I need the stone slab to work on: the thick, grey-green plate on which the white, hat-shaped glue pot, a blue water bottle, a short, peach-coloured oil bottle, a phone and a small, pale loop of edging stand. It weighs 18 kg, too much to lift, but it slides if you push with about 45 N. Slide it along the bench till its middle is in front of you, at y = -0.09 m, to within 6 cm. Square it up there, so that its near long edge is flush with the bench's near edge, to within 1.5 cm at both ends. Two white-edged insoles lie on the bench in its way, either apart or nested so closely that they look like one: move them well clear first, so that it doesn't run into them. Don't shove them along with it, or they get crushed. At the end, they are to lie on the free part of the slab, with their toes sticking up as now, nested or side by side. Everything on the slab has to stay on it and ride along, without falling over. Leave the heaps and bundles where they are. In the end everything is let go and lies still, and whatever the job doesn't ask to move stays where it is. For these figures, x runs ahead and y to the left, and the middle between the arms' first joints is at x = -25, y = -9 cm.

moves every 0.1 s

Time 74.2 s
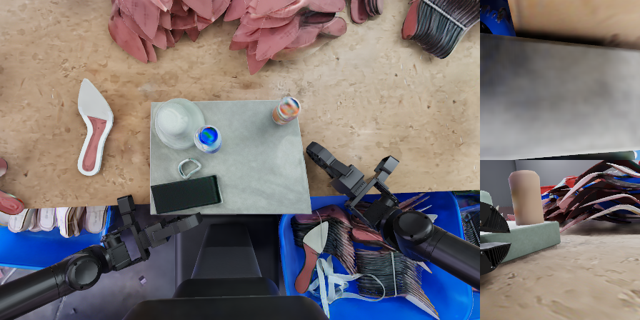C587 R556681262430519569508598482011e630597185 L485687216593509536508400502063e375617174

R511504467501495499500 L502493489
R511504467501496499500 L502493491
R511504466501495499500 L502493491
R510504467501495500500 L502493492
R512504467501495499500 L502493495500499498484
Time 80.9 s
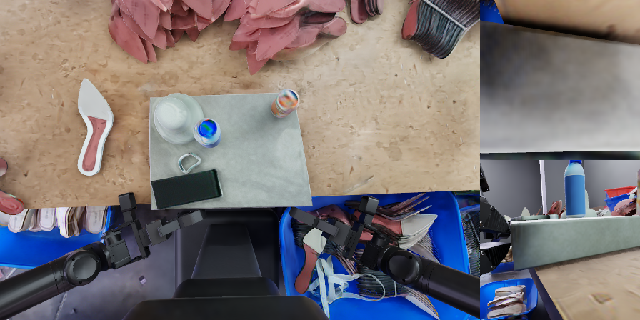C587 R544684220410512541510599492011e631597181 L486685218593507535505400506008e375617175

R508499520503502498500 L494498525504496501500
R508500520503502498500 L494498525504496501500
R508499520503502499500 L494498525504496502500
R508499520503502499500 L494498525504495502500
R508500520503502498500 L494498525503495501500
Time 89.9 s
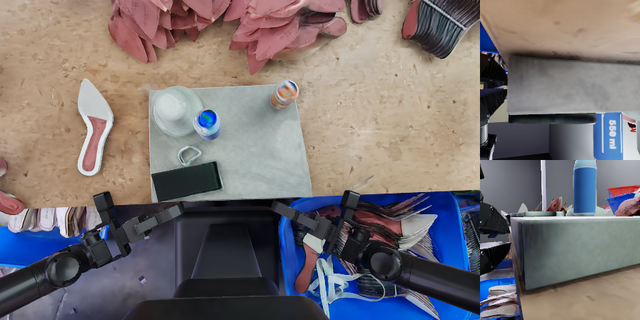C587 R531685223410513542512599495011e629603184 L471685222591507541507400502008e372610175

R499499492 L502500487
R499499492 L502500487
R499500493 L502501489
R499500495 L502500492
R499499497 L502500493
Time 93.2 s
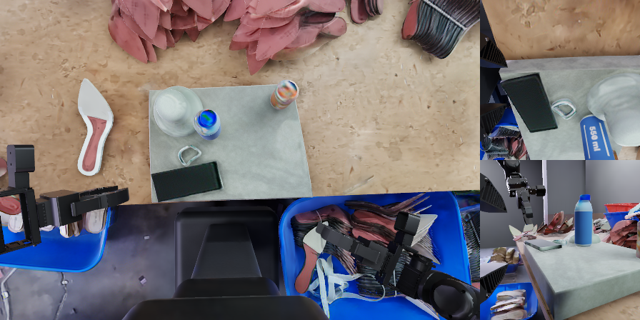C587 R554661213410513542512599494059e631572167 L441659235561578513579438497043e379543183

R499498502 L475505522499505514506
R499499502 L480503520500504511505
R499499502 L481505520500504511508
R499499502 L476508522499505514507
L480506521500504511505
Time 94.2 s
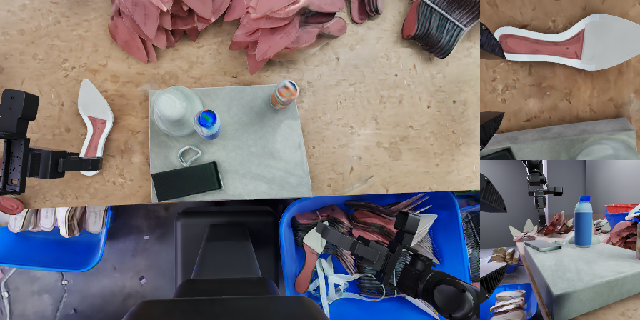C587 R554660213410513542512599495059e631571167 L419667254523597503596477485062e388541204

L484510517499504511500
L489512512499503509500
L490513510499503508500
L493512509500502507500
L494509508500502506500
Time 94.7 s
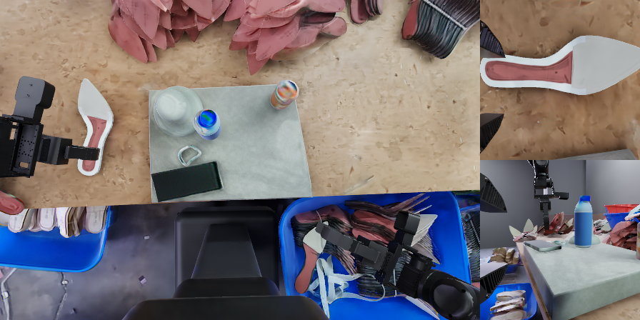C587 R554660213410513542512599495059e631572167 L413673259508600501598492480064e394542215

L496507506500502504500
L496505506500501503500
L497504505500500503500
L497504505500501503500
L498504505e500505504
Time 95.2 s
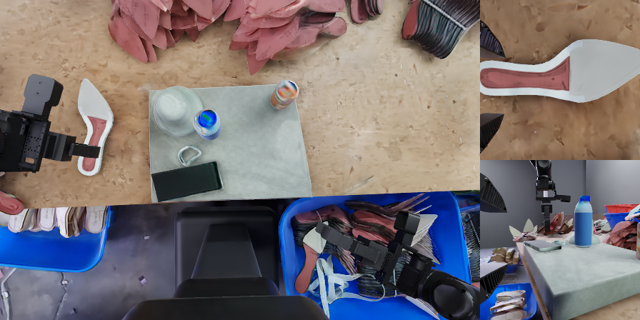C587 R554660213410513542512599495059e631572167 L411675261503600500597497478064e396543219

L498504505501501502500e499505504
L498504505501501503500
L499503504
L500501503
L500499503
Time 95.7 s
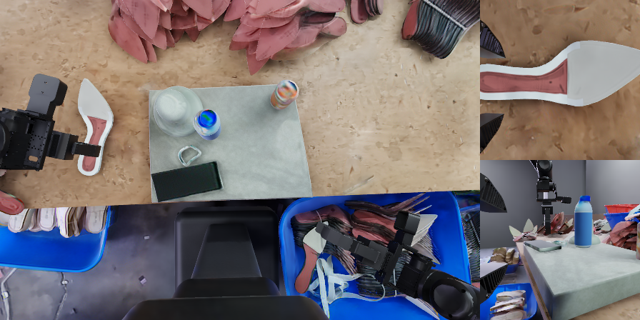C587 R554660213410513542512599495059e631572167 L411677261500600500597500477064e397545221

L500499503
L500499503
L500499502
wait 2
L500507501
L500514501
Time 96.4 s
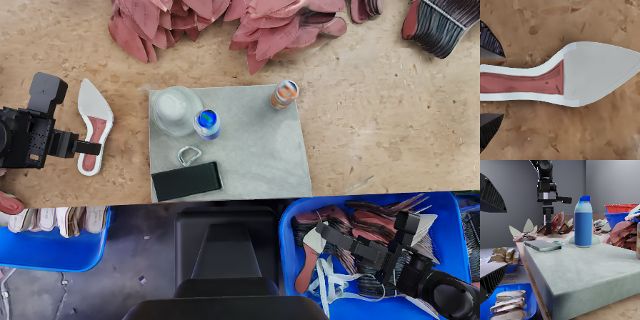C587 R554660213410513542512599495059e631572167 L411678263500600501597501477064e397546222

L500526498
L500533498
L500531496498500500495
L500525497499500500495
L500515498500500500486e496514504
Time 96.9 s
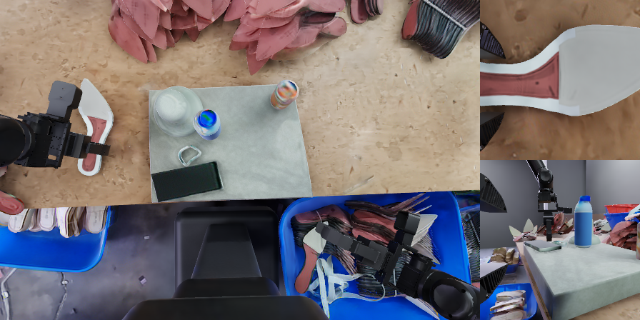C587 R554660213410513542512599495059e631572167 L411691262500600501597501477059e397554227

L500509497499500500488
L500504499499500500481
L500502499500500500486
L500501499500500500490
L500501499500500499490
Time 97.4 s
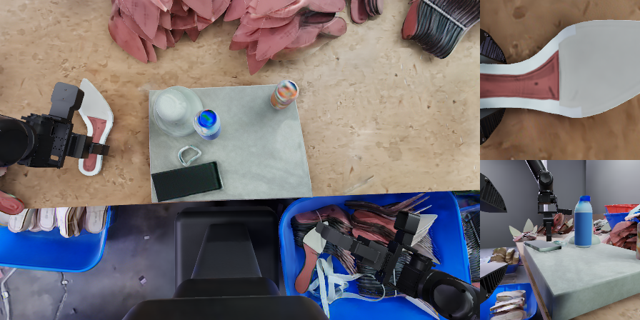C587 R554660213410513542512599495059e631572167 L411693262500600501597501477050e396556227

L500501499500500499490
L500499499
L500497499
L501488497499503500490
L503480495499506500490
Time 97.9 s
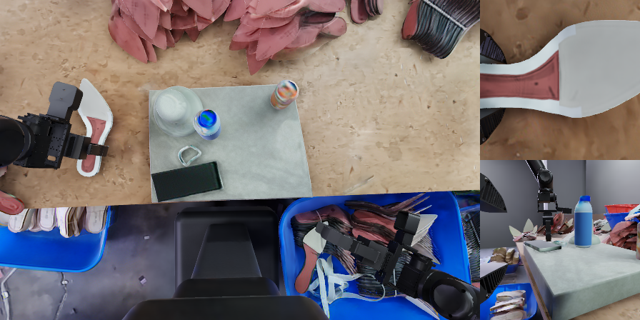C587 R554660213410513542512599495059e631572167 L411689262500600500597500474049e395554226

L511476488500508500490
L518476478500508500490
L523481472500507500490
L523487472500507500490e492491484
L524490471500506499490e492495486
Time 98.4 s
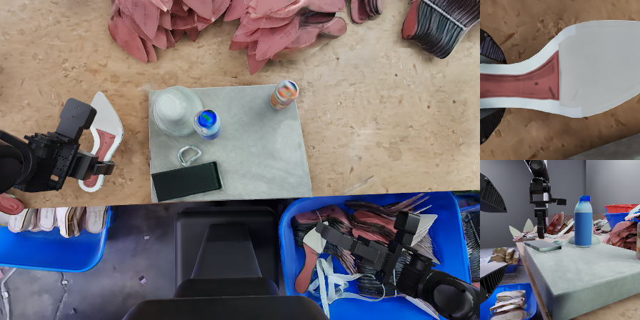C587 R554660213410513542512599495059e631572167 L420680251499600501592501462049e394546219

L517493482500504499490
L516492483500504500490
L519491477500505500490
L525490472499506499490
L516493482499504499490
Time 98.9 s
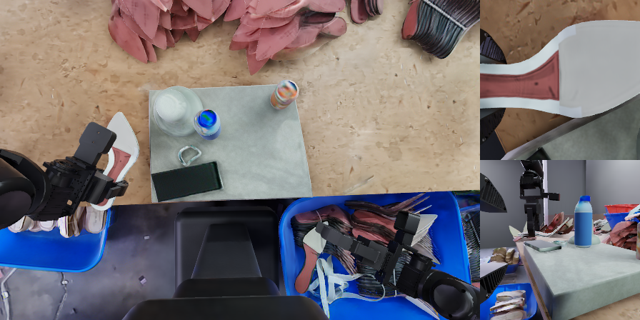C587 R554660213410513542512599495059e631572167 L429676240500600500589500455049e393543216

L517493483500504500490e498499496
L522492479501505500490e498499497
L528491473500506499490
L516494484499504499490
L520496488499505499490
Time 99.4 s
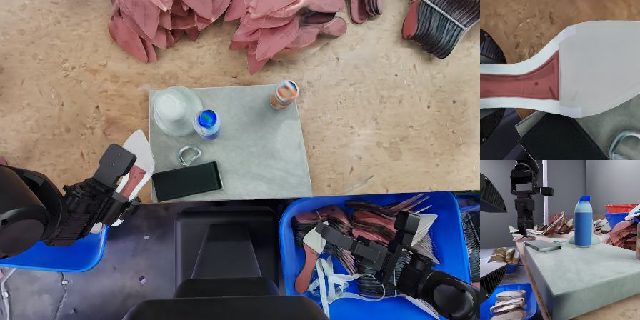C587 R554660213410513542512599495059e631572167 L439673231500600500585500448049e395542216

L528496489500505500490
L534496484500507500490
L535498488500507500490
L537500490499506500490e520508525
L537500492499506500490e522510525
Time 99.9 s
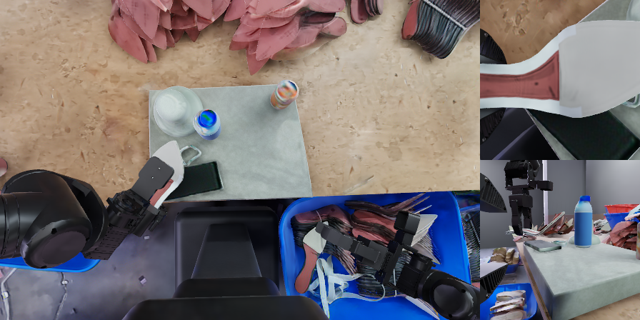C587 R554660213410513542512599495059e631572167 L456671226499600501580501440049e404543225

L525500494499505499490
L525500498500504499490
L532501498
L537501498500504500490
L524500498500503500490
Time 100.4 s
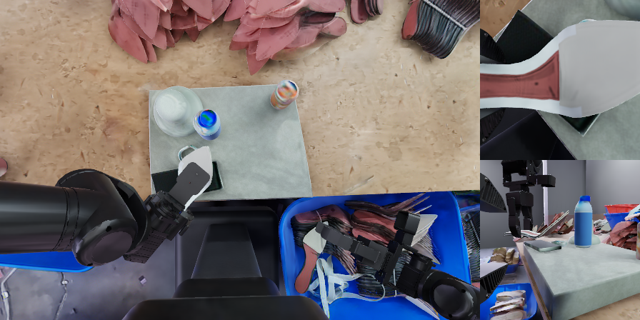C587 R554660213410513542512599495059e631572167 L470671225500600500577501436049e417545235

L524500501
L531500502
L537500503e521517517
L525501502e506519512
L526501501
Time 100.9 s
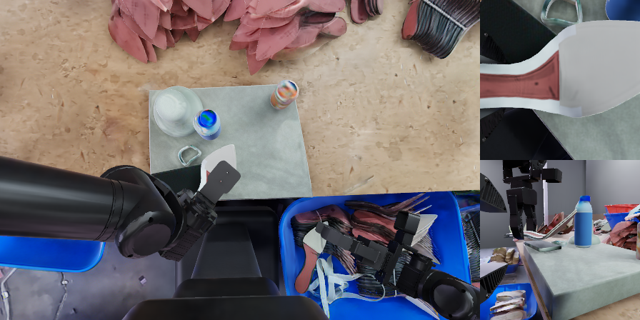C587 R554660213410513542512599495059e631572167 L484671226499600501577501436049e425551241

L531501504499499499490
L535501507500498499490e514523513
L532502513500493500490e507530514
L532503516498490499490
L525502517500491499490
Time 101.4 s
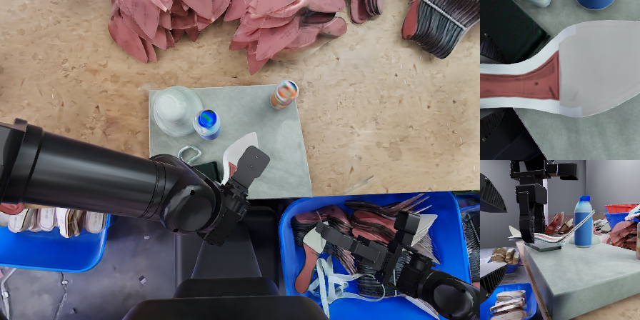C587 R554660213410513542512599495059e631572167 L500672232500600500583500444049e433560246

L522502521501489499490e501526508
L522503524500487500490e499534509
L521504520498487499490
L522503521499488499490
L523503525500486500490e507527505
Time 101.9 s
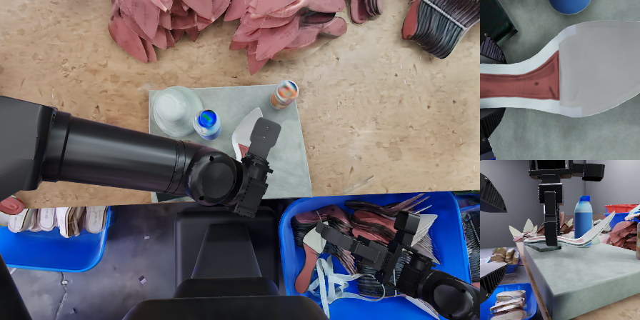C587 R554660213410513542512599495059e631572167 L510673244499600501593501464049e436570249

L520503523500488500490e503532505
L520507517499489498490
L520509520500488499490
L513513513500492500490e506530501
L506517506500497500490e498535500
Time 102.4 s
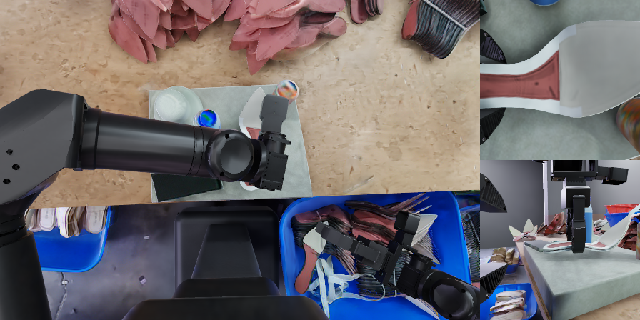C587 R554660213410513542512599495059e631572167 L518677254499600502598501481049e439583250

L503516498498498499507
L502510498
L501504500500500500514e495519498
L500502500500501500509e493522497
L501495497499500499512
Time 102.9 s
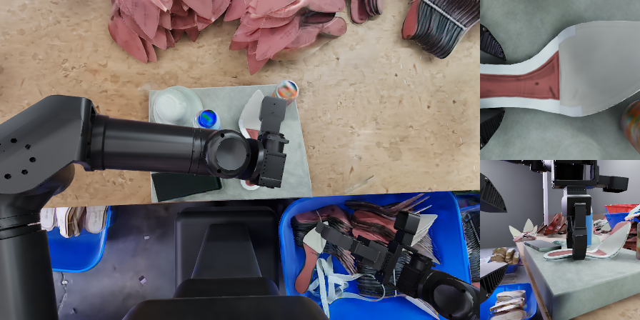C587 R554660213410513542512599495059e631572167 L519680253499600501598501481059e437592250

L501487498499500499507
L501475497500500499505
L500467497e493492500
L501461491e493490500
L502459485
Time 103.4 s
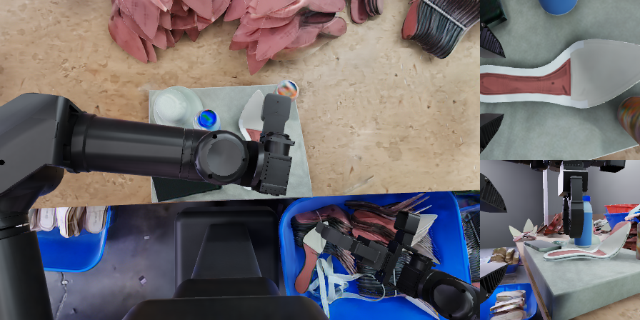C587 R554660213410513542512599495059e631572167 L518666250500600500598500482064e434589250

L502459482
L501460482
L501471486
L501480491
L500491495
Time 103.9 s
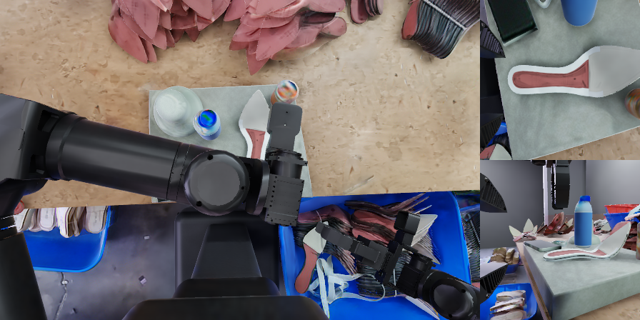C587 R554660213410513542512599495059e631572167 L519651243500600500598500482064e433583250

L500497499
hold
hold
hold
hold
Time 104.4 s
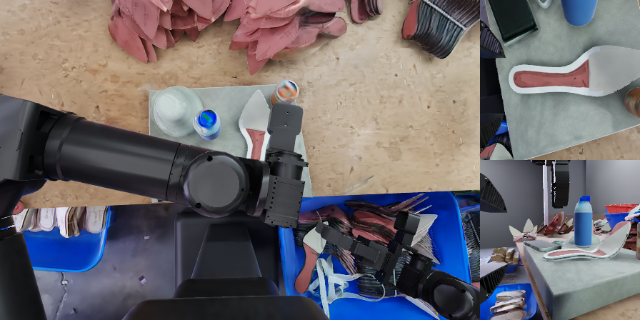C587 R554660213410513542512599495059e631572167 L519651243500600501598500482064e433582250

hold
hold
hold
hold
hold
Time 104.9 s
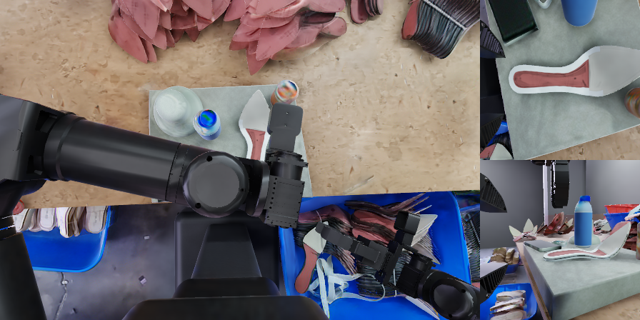C587 R554660213410513542512599495059e631572167 L519651243500600501598500482064e433582250

hold
hold
hold
hold
hold
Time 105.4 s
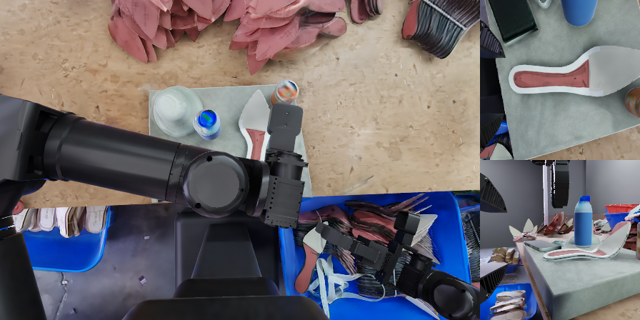C587 R554660213410513542512599495059e631572167 L519651243500600501598500482064e433582250

done
